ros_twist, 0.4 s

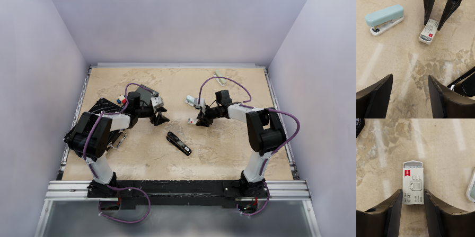R 345 -106 37, 11 79 -60, 99 -17 -4, 31. L 356 62 85, 25 -91 -32, -96 -28 4, 56. Camera -135 4 957, 47 0 -88, 0 -100 0

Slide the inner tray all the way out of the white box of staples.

right_twist: {linear: {x: 0.001, y: -0.001, z: -0.028}, angular: {x: 0.03, y: -0.01, z: 0.00}}
right_gripper: {position: 0.026}
left_twist: {linear: {x: 0.053, y: -0.098, z: -0.102}, angular: {x: 0.18, y: 0.07, z: -0.62}}
left_gripper: {position: 0.056}
